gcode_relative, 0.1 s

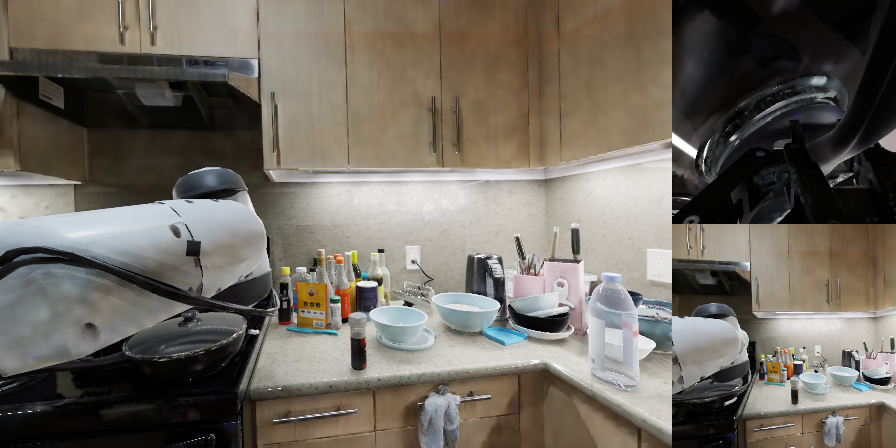R 338 578 127, -52 39 -76, -85 -28 44, 30. Camera 2 -290 396, 93 37 -1, 37 -93 -3

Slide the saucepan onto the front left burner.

G91 G1 X0.0 Y0.0 Z0.0 A0.0 B0.0 C0.0 S0.2
